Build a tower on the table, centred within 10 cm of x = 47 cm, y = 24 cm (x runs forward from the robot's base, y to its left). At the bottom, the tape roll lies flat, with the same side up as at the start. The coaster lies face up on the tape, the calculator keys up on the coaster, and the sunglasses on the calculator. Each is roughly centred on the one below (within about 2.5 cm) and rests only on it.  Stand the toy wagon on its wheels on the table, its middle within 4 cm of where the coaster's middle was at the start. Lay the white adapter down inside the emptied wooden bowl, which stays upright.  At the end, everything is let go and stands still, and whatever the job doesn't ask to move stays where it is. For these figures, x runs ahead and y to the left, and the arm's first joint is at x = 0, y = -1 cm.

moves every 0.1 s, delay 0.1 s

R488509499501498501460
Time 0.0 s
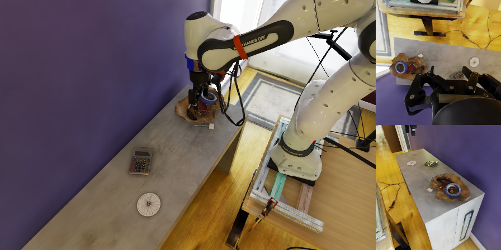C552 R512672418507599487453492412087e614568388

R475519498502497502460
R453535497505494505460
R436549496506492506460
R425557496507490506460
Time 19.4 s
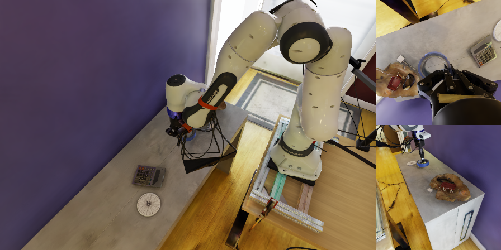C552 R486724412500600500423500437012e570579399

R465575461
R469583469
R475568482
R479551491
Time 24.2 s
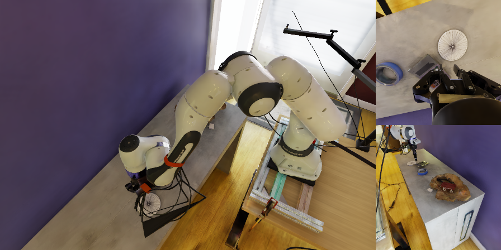C552 R447746358498600498424497435040e541609381

R494491497502501498500
R499488499502501498500
R502487500502501497500
R503487500503501497500
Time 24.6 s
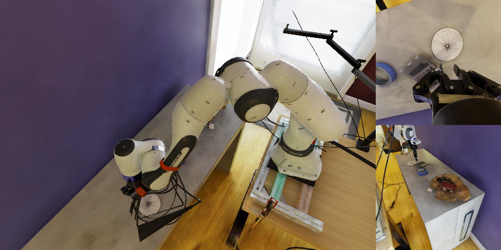C552 R444747357498600498424497435040e539613380

R503488500502501498500
R503491499
R504493500
R504495501
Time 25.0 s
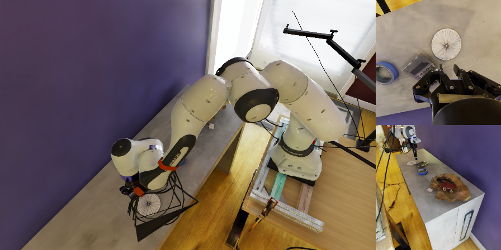C552 R443745356500600499423499436040e539613379

R504497501
R504499501
R504500501
R504501501
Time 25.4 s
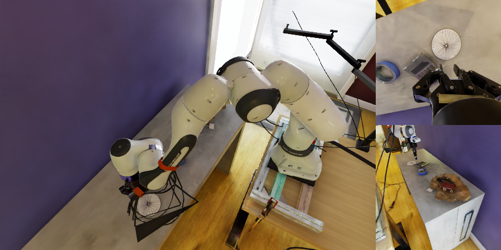C552 R444744356500600500423500436040e540612379

R503500500
hold
hold
hold
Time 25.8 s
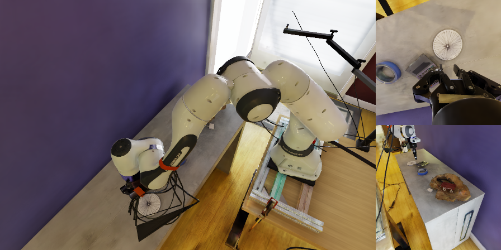C552 R445744357501600500423501436040e540612379

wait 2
R499501499
R499501499
R499501499
R498501499
R496510498500497501500
R495518498500495501500
R493523497500493500500
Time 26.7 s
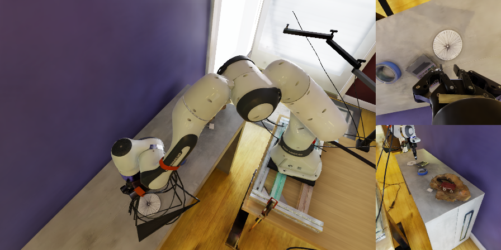C552 R445744357500600500423500436040e540612379

R492526498500492500500
R490525498500492500500
R487522498500493501500
R485519497500494501500
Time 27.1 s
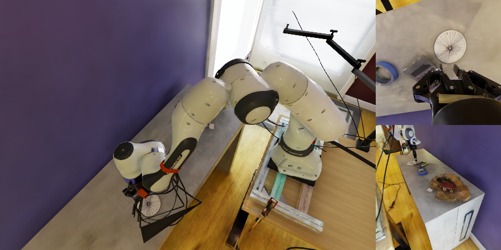C552 R446749356501600500426501432040e539614378

R486516497500495501500
R487515497500495501500
R488516498500496501500
R488516498500497501500
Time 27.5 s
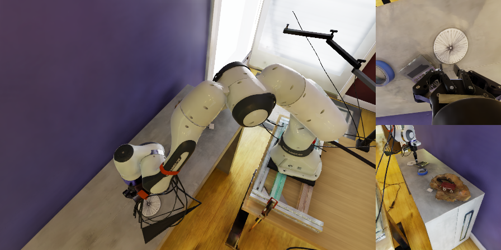C552 R445752356501600501428501431040e538616378

R488514498499497501500
R489512498500497501500
R489509498500497501500
R489508498500497500500
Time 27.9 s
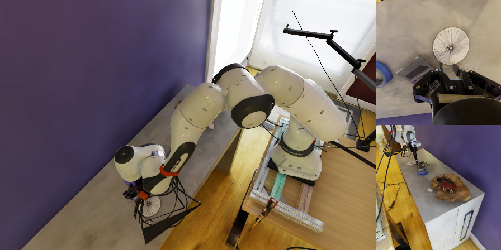C552 R445753356500600501428501431040e537618378

R489507498
R490508499
R492507499
R494505499
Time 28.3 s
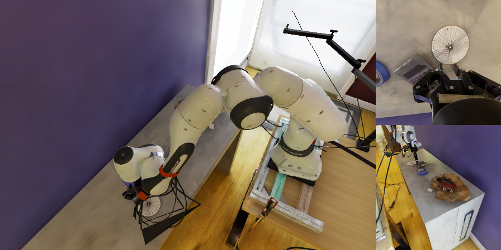C552 R444754356500600501429500430040e537619378

R497502499
R499499500
R501499501
R502498502
